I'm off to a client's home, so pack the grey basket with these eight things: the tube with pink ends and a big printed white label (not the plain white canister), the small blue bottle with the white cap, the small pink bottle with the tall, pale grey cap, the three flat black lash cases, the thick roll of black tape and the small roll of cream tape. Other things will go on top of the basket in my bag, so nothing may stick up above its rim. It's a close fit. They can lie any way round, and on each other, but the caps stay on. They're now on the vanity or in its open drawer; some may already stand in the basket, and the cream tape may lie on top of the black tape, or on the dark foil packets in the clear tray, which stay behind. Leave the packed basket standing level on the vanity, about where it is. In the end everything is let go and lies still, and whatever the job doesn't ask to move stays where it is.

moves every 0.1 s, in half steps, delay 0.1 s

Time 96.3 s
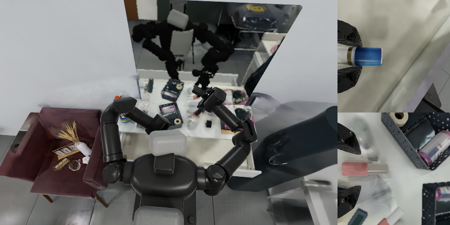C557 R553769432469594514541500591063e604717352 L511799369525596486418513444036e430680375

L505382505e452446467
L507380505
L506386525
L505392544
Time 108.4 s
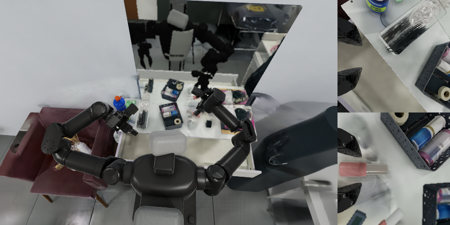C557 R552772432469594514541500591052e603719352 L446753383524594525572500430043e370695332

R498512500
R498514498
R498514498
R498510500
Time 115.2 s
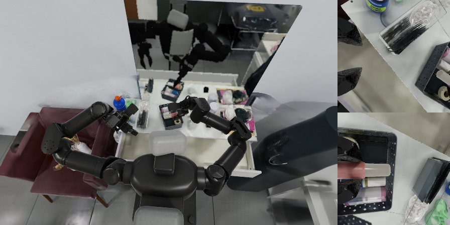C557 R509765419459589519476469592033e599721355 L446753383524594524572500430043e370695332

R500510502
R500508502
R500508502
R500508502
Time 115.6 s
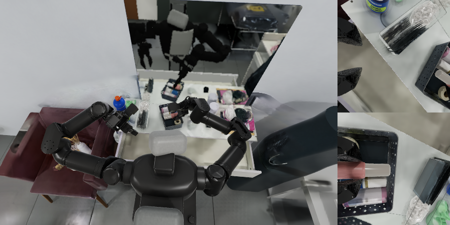C557 R509766419459589519476469592033e599722355 L446753383524594524572500430043e370695332

R500510502
R500506502
R501506504
R499506506
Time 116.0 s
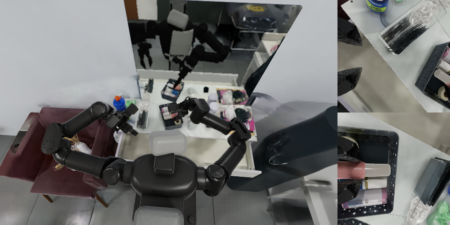C557 R509768420459589519476469592033e599722355 L446753383524594524572500430043e370695332

R499506506
R496502503
hold
hold
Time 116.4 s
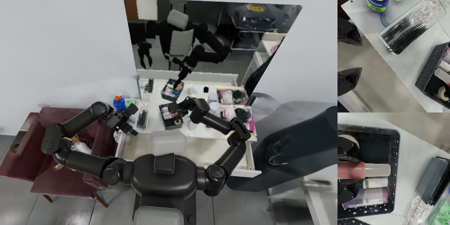C557 R509768420459589519476469592033e599723355 L446753383524594524572500430043e370695332

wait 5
R500500500500500500514
R500500500500500500507
hold
hold
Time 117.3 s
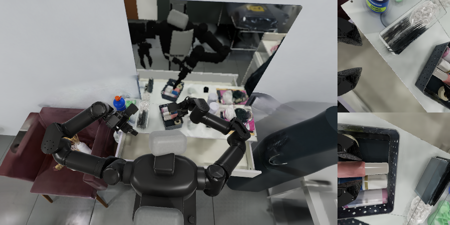C557 R509768420459589519476469592040e599722355 L446753383524594524572500430043e370695332

hold
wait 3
R523464494
R545428489
R566412492
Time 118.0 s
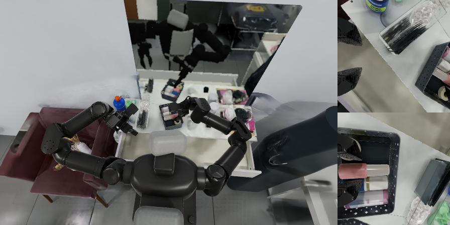C557 R513762419460590518476470592039e601720354 L446753383524594524572500430043e370695332

R571418489
R546452495
R514482500
R499500496
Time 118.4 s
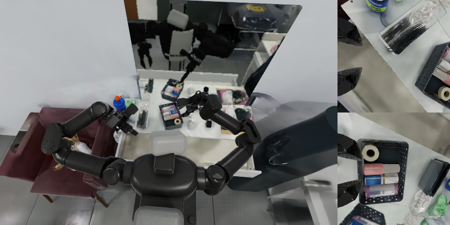C557 R522752418459589520476469592039e607715349 L446753383524594524572500430043e370695332

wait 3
R506504497e502496498
R520512497497498496500e509488493
R540522500497496490500e516476485
R563528503494496489500e525466476
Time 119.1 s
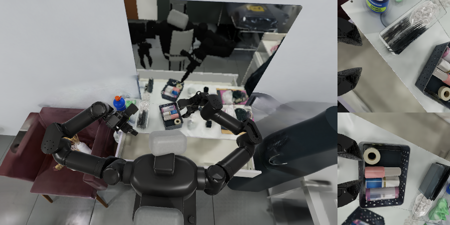C557 R526754416462591517472471592039e609712347 L446753383524594524572500430043e370695332

R583534500491498491500e533460465
R601534497489502494500e539458454
R614530493490504498500e542458443
R620524488491506505500e542462433
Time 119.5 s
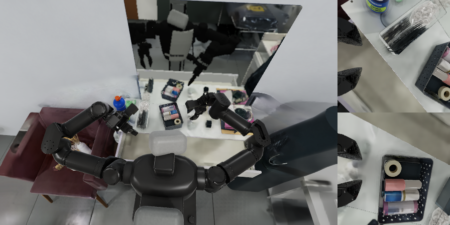C557 R544761414464593509469480593039e616705339 L446753383524594524572500430043e370695332

R623516483490510514500e543468425
R620506478493514521500e538478419
R614496477498518527500e535488414
R602490476503520532500e531498414
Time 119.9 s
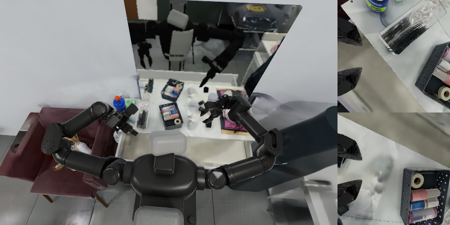C557 R569762409448585508481479596039e625701321 L446753383524594524572500430043e370695332

R590484480507520535500e524510419
R580480482512520537500e519518424
R568478484514520536500e514524431
R556480485513518532500e509526442
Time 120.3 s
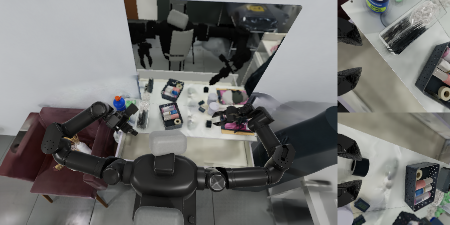C557 R582758405431569521498469595039e628703308 L446753383524594524572500430043e370695332

R545484491514516526500e506522457
R533490493511512519500e503518467
R521494495506508511500e501510482
R510498498503504506500e501504494
